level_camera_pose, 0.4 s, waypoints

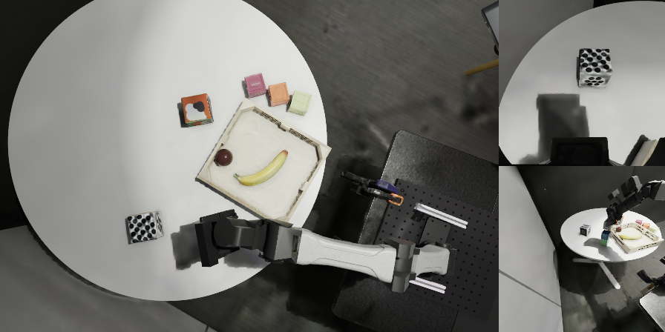R -93 901 -123, -74 66 -13, -18 -1 98, 48. Camera 1073, -1 100 5, 100 1 0
R477725219426566487482499598048

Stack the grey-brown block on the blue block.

R476732219427567487482500598006
